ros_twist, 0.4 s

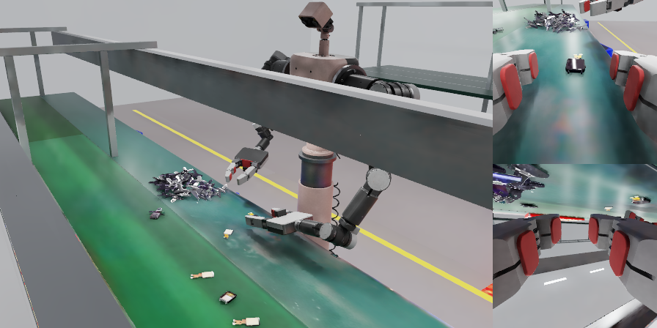R 289 -254 86, 78 58 -23, -60 80 -1, 46. L 308 51 40, 7 -96 -28, -100 -6 -3, 106. Base. Camera 1094 1452 855, -43 -84 -34, -89 46 0

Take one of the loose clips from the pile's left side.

right_twist: {linear: {x: -0.007, y: -0.043, z: -0.009}, angular: {x: 0.01, y: 0.04, z: -0.22}}
right_gripper: {position: 0.046}
left_twist: {linear: {x: 0.000, y: 0.001, z: 0.000}, angular: {x: 0.00, y: 0.00, z: 0.00}}
left_gripper: {position: 0.106}
cmd_vel: {linear: {x: 0.000, y: 0.000}, angular: {z: 0.000}}
